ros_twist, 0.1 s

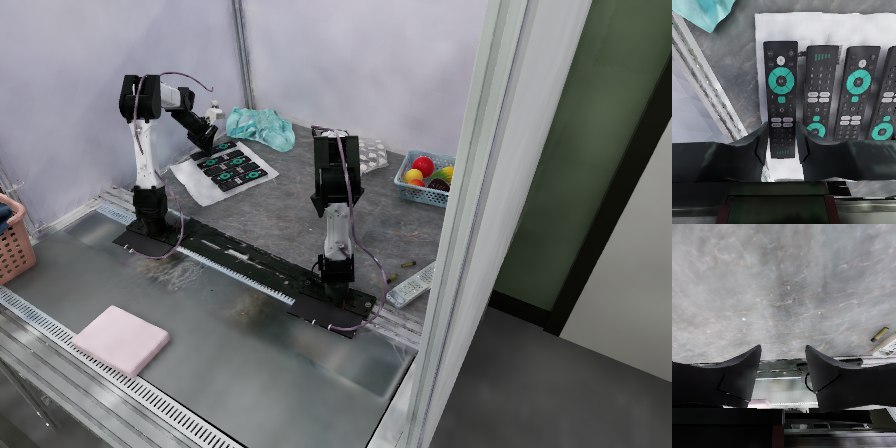R 205 -193 91, 16 -3 -99, -18 -98 0, 69. L 420 439 44, 50 -23 -83, -44 -90 -1, 44. Camera -712 -644 902, 70 33 -64, 43 -90 0

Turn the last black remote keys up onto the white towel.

right_twist: {linear: {x: 0.000, y: 0.000, z: 0.000}, angular: {x: 0.00, y: 0.00, z: 0.00}}
right_gripper: {position: 0.070}
left_twist: {linear: {x: 0.000, y: 0.000, z: 0.000}, angular: {x: 0.00, y: 0.00, z: 0.00}}
left_gripper: {position: 0.000}
